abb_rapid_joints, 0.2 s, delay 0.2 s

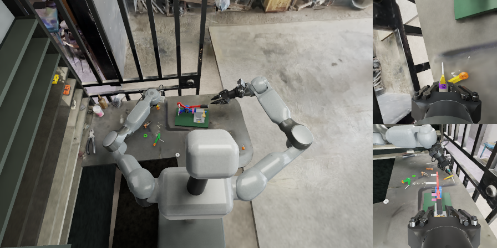R joints 40 33 -71 75 61 -17 -70, 571 -141 228, 9 78 -62, 99 -11 0, 28. L joints -8 -54 36 -72 31 22 66, 716 241 49, 53 1 -85, -84 17 -52, 20. Camera -184 39 1283, 49 -1 -87, -2 -100 0
T_ROB_R: MoveAbsJ [40.3,33.5,-70.6,74.6,60.9,-16.8,-70.0], vmax, fine, tool0;
T_ROB_R: g_MoveTo 28.4;
T_ROB_L: MoveAbsJ [-7.8,-54.3,35.9,-71.7,31.5,21.6,65.9], vmax, fine, tool0;
T_ROB_L: g_MoveTo 20.1;

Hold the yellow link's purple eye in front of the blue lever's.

T_ROB_R: g_MoveTo 29.1;
T_ROB_L: MoveAbsJ [-7.1,-55.8,36.1,-68.6,31.4,20.4,63.9], vmax, fine, tool0;
T_ROB_L: g_MoveTo 19.5;
